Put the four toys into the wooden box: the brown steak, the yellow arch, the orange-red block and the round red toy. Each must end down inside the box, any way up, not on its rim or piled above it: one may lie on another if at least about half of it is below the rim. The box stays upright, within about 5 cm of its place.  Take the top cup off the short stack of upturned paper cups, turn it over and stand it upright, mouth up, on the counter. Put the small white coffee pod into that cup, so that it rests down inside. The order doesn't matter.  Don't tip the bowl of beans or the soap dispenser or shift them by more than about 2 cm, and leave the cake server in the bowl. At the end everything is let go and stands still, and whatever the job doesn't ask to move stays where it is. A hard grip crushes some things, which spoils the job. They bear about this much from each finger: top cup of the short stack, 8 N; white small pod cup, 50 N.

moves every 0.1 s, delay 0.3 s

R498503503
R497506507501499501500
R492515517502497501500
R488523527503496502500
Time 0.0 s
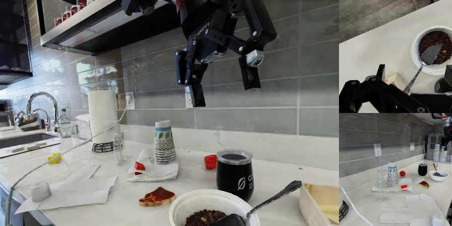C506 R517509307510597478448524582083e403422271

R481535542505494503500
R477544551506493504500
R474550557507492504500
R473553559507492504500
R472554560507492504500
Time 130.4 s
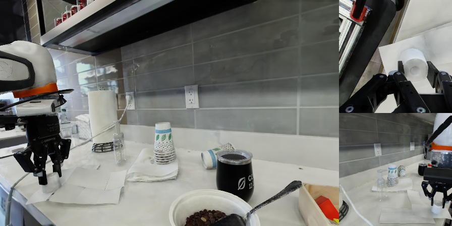C506 R414556359502600498527501596033e383432260

R480513509
R483512508
R486510509
R488507509
R489505509e501497510
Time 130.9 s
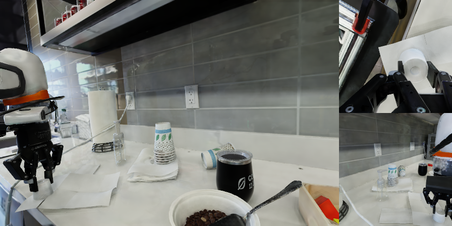C506 R408560359502600498527501596033e382433261

R490504509
R490504509
R491503509
R493502508
R495501507
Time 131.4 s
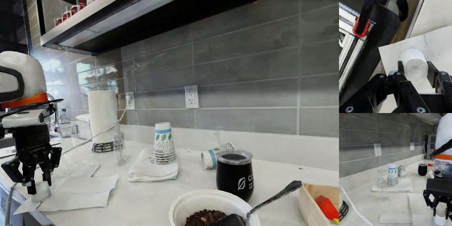C506 R407561359501600498527501596033e383432262

R497500506
R498500504
hold
hold
hold
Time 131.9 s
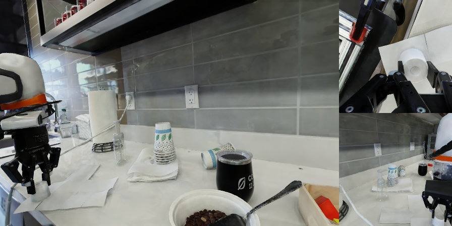C506 R405562361500600500528500596033e383431264

hold
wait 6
R502500499500496499490
R503501499501493499490
R502502500499493497490
R501502500496496495490
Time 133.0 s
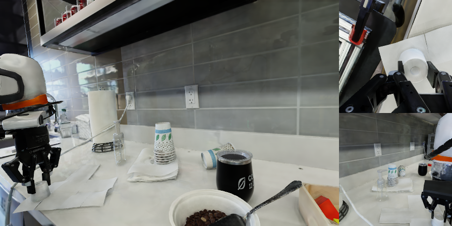C506 R404562362499600500528500596033e383431265

R500501500493497491490
R499499502490499488490
R497498502487501486490
R496497503486502485490e478508524
R496496503485502484490e478509527
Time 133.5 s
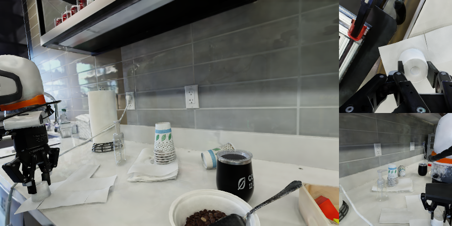C506 R404562362505600498521501598033e381432266

R496496503485502484490
R496496503485503484490
R497496502486503484490
R497496502488503486490
R498496501490502488490
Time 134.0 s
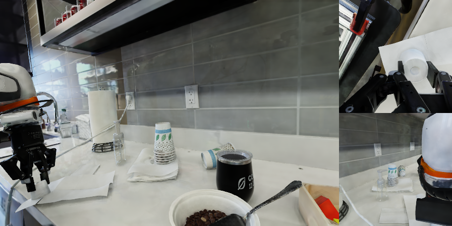C506 R402562364523596484521511597033e374434273

R499497500493502491490
R499497500496502494490
R500497499498502496490
R500498499498502497490
R500498499499501497490
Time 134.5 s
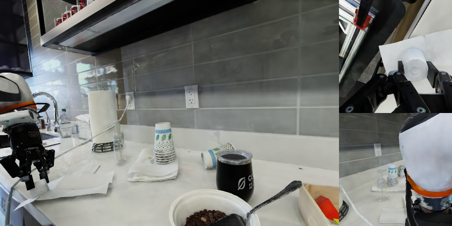C506 R401562365535590473524519595033e369437281

R500498499499501497490
R500498499499501497490
R500498499
R501498499
R502498500
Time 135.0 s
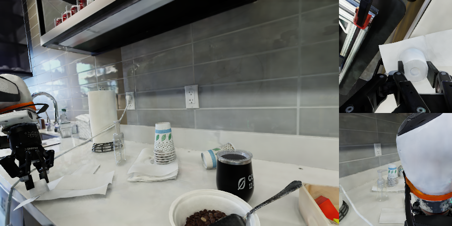C506 R401562365536589472525519595033e368438281

R502498500
R502499500
R502499500
hold
hold
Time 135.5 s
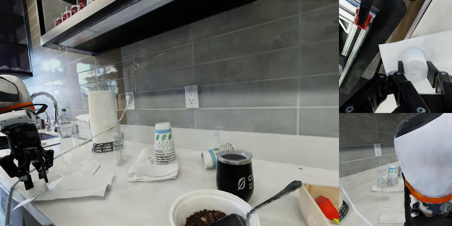C506 R401561364537588472526519595033e368438282

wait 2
R502499499502500504490
R503500498505500507490
R504500497509500512490
R503503494513499517490
R502506492516498522490
R502508489518498524490
R503509489517498523490
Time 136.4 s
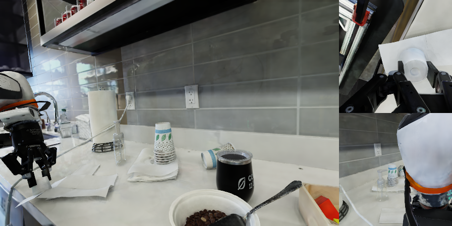C506 R403560365534590474527517595033e370437279

R504510489516499521490
R503509492514499517490
R503508494512499514490
R501506496508499509490
R500505497506499505490e507498493
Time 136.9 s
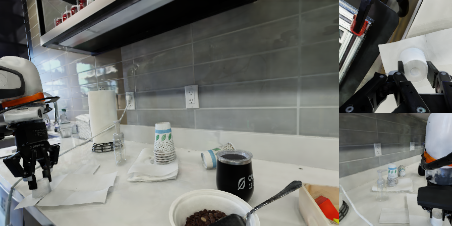C506 R405561363510599492523506597033e379432269

R499504498504499503490
R499504499504499503490
R500503499504499502490
R501503499503499501490
R501502499
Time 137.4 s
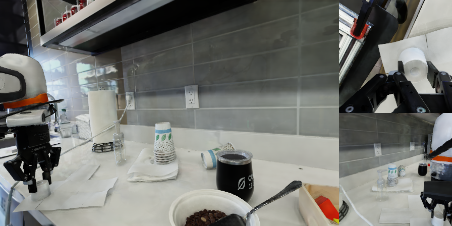C506 R405562362502600497523502597033e382431266

hold
hold
hold
hold
hold
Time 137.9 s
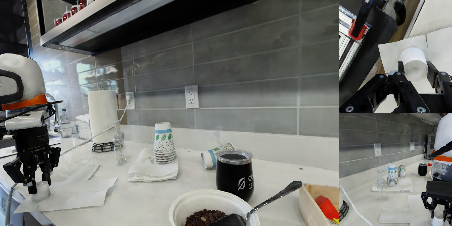C506 R405562362501600500522499598033e383431265

R500500499499501500524
R500500499499501500524
R500500499499501500524
R500500500500500500516
R499499501500500500507
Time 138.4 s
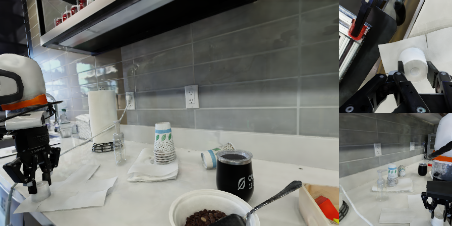C506 R405562362500600501522499598033e383431265

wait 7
R499505501
R499510501
R500517501
R500523500
R501522499
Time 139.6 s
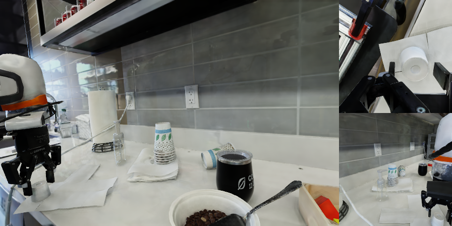C506 R405562361500600500522500598056e383431265

R501520499
R501516499
R501514499e501497519
R501513499e499498516
R501512500
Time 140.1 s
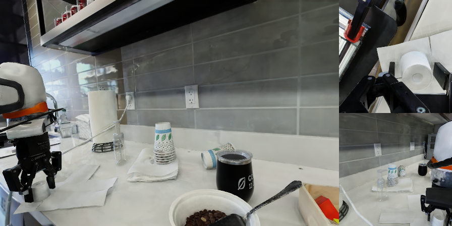C506 R405568362501600500521500598056e386428272

R501509500
R501508500
R501507499
R501507499
R501507499
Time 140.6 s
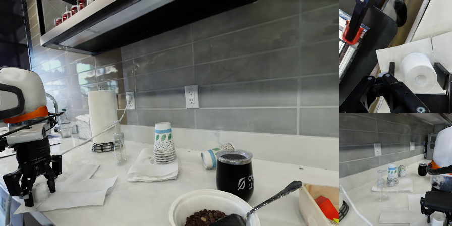C506 R405570362501600500522500597056e386428275

R501507499
R501507499
R501507499
R501507499
R501507499
R501506499
R501506499
R501507499
R501501500
R500496500
R499491500
R499487500
R499489499
R499492498
R500495497
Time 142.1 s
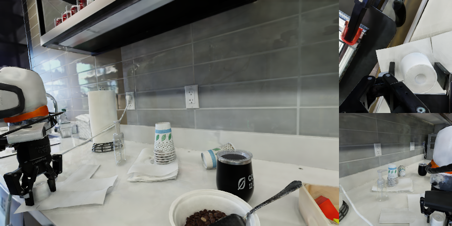C506 R405569362500600501523499597056e385428275

R500496497
R500497497
R500497497
R500498497
R500498498
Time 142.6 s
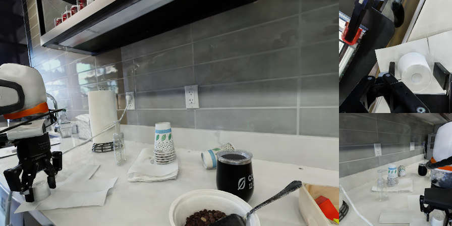C506 R405568363500600501523499597056e384429272

hold
hold
hold
hold
R501502499
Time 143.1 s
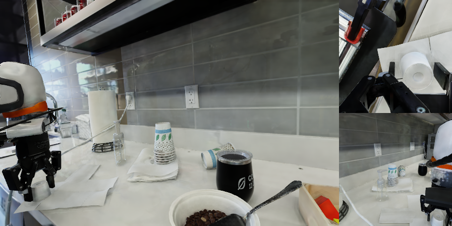C506 R404567362501600500522500598056e383429271

R501502499
R501502499
hold
hold
hold
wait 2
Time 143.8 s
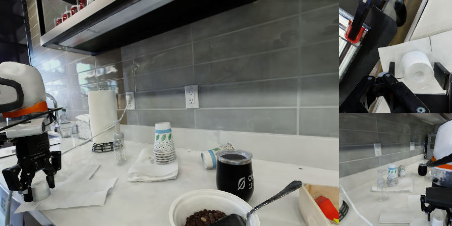C506 R405567362501600500522500598056e383430270

R500501501500500501460
R500501501500500501460
R500500501500500500460
R500500501500501500460
R500500501500500500463
R500500501500500500463
R500500501500500500463
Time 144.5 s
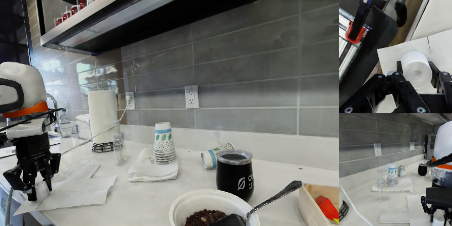C506 R404567362500600500522500598036e383429271

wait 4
R502499503
R505499504
R511498508
R516497511
R523497516
R527497519
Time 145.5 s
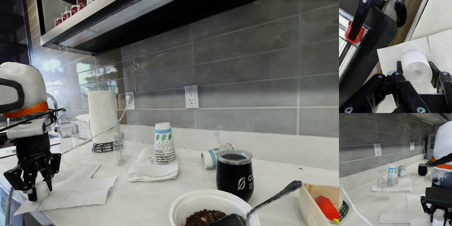C506 R405567362500600500522500598036e384429272

R529498521
R529499522e512492537
R527500522e514492536
R525502521
R519503518
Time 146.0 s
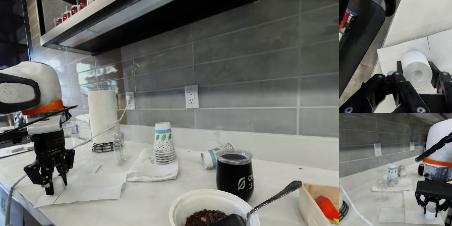C506 R414566367501600501523499597036e385428279

R515503515
R509503511
R505502509
R502502505
R500501503
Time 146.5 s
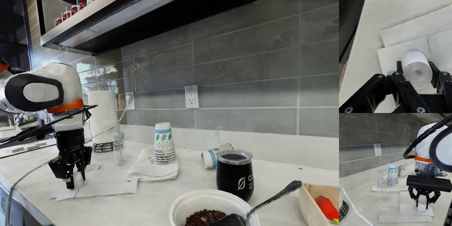C506 R424566374499600501524499597036e390425289

R499501502
R499500501499498498490
R499500501499498498490
hold
hold
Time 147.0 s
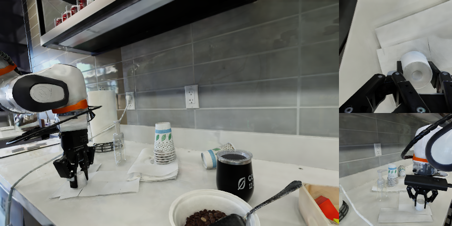C506 R425567375498600501524500597036e393425292

hold
hold
hold
hold
hold
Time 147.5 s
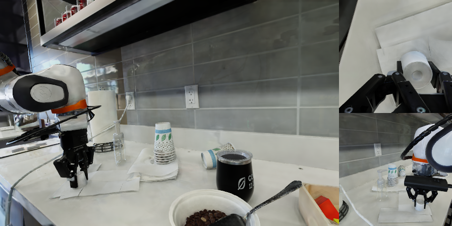C506 R424567375499600500521500598036e392425293

R500500500500501499516
R501500499500501499516
R501500499500500500516
R501500499500500500510
hold
